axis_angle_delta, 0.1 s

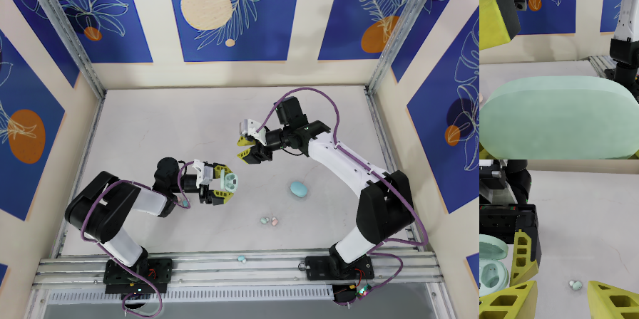R 297 -11 225, 4 87 -49, 100 -2 6, 35. L 215 21 163, -2 -100 -4, -100 2 -2, 58. Camera -179 -9 961, 52 0 -86, -2 -100 -1

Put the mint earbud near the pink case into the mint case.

right position: 2.1 0.4 -4.6; rotation: -0.80 0.11 0.59 10.6; gripper: 3.6
left position: 0.0 0.0 0.0; rotation: 0.44 0.90 0.03 0.1; gripper: 1.8
